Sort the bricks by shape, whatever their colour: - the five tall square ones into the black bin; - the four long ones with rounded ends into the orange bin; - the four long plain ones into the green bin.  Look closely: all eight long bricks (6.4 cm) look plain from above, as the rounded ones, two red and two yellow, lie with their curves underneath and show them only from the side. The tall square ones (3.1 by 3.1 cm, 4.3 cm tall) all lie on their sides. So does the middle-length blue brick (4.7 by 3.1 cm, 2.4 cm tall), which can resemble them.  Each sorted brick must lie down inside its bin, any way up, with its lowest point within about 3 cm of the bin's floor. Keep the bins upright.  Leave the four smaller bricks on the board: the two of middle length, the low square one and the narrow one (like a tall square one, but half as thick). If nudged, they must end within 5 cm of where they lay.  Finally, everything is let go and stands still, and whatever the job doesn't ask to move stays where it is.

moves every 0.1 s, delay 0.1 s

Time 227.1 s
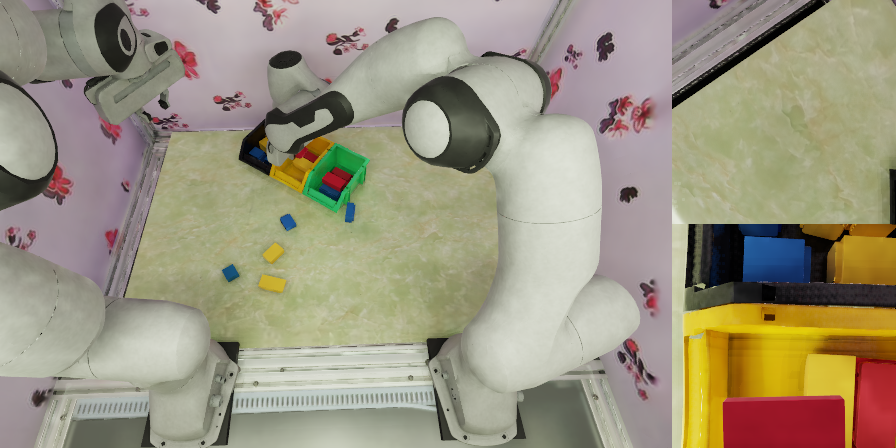C559 R475685419499600504551498586031e548578342 L402637404499600499554501584037e421545293

R500546505500504496490
R501543506500503496490
R502536508501503496490
R503530509501503496490
R504525510502503496490
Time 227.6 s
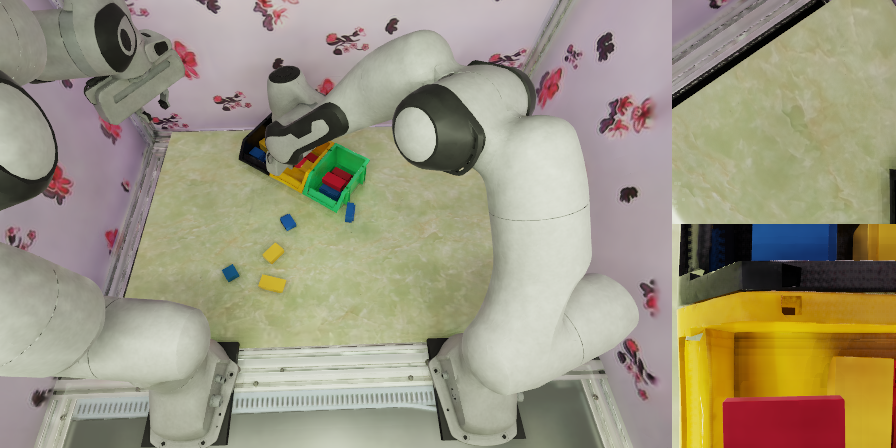C559 R473693418499600502552499586031e546582344 L402637404499600499554501584037e421545293

R504523510502503496490
R504523509502503496490
R504523509501503496490
R503522507501502496490
R502521505501501497490
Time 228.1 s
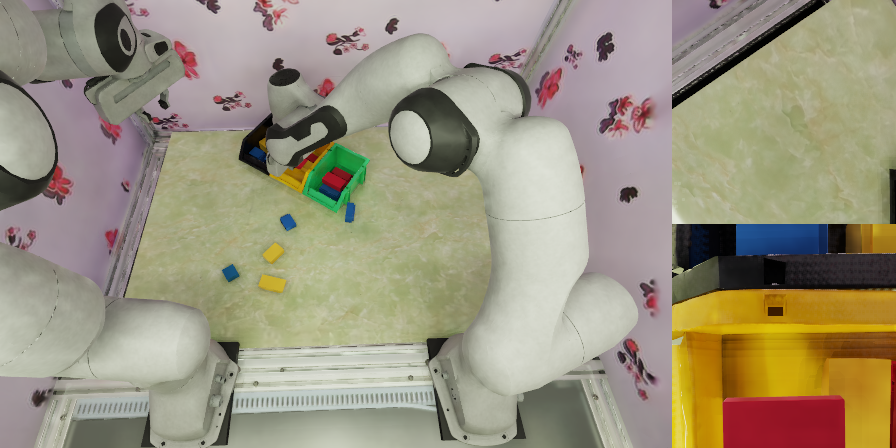C559 R474696419500600503554498584031e545584344 L402637404499600499554501584037e421545293

R501517502
R500511501
R500505500
R500504500
R500504499
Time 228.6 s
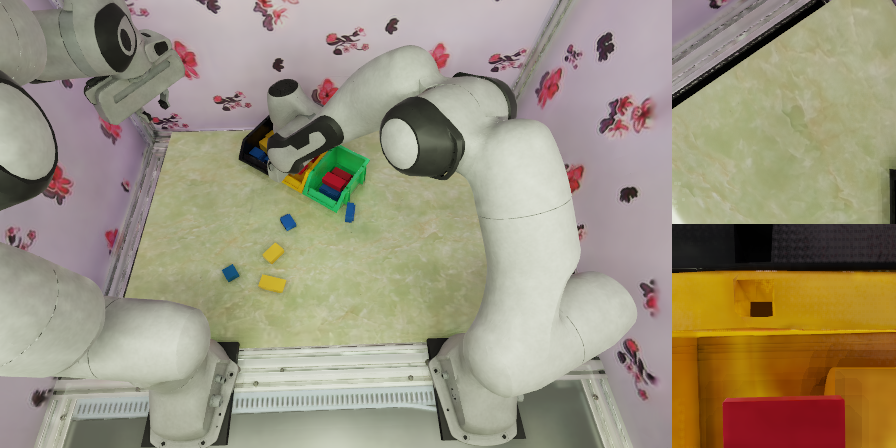C559 R474702420502600503554496584031e543589346 L402637404499600499554501584037e421545293

R500503499
hold
hold
R501498500500499500514
R502497500500499500508
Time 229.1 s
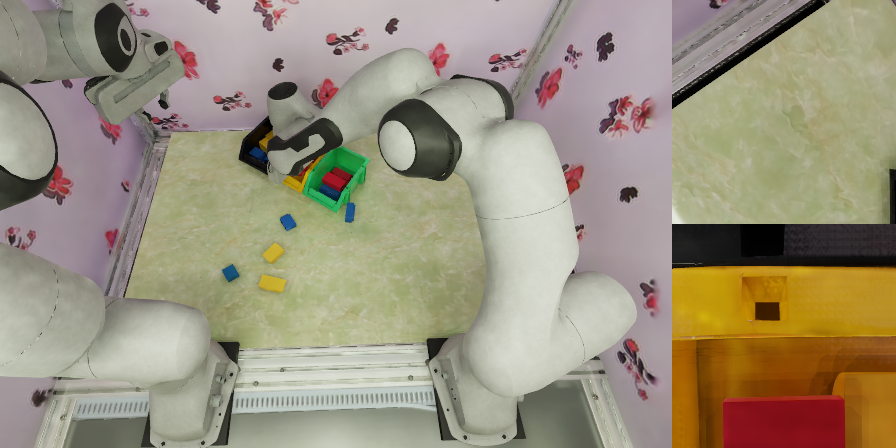C559 R474704419502600503554496584031e542590346 L402637404499600499554501584037e421545293

R502498499500499500507
R502498499
R502498499
R502498499
R502498499
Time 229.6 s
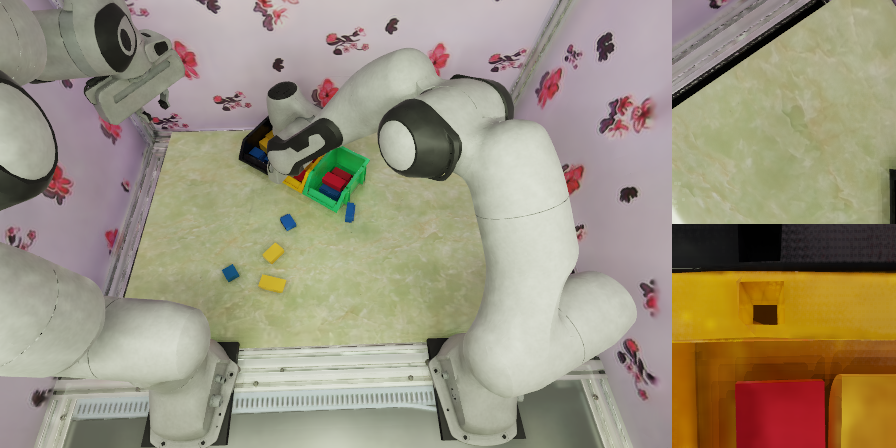C559 R474704420502600504554496584037e542589346 L402637404499600499554501584037e421545293

R502498499
R502498499
R502498499
R502498499
R501498499
R501498498
R501498498
R500498498
R501499497
R501499497
R501500497
R501500498
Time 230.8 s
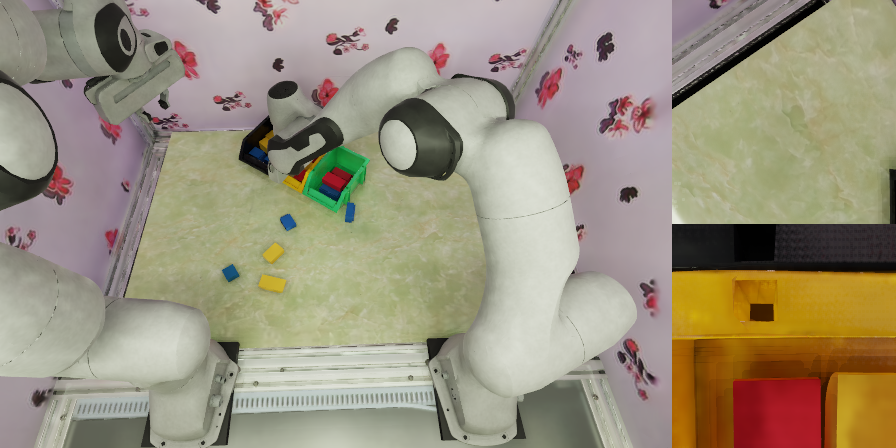C559 R474703420502600504553496584037e542589346 L402637404499600499554501584037e421545293

hold
hold
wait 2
R500491501
R500481502
R502468504
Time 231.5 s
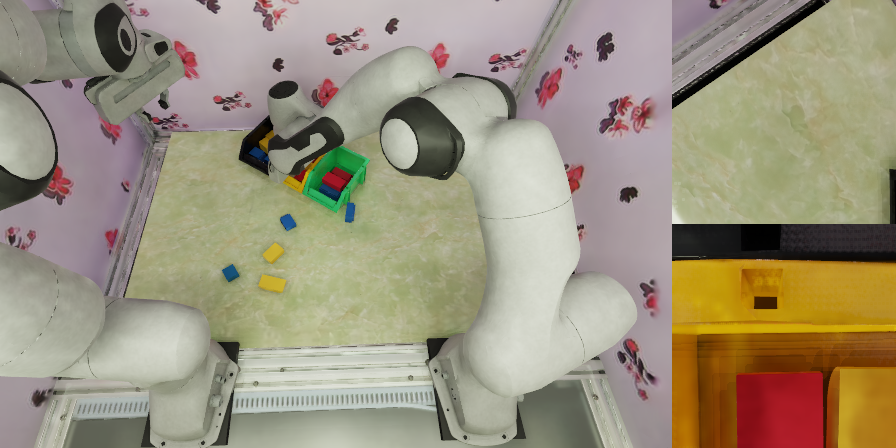C559 R474702419502600504553496585037e543588346 L402637404499600499554501584037e421545293

R505458505
R506462501
R505470497498499499500
R504481490
R502489485
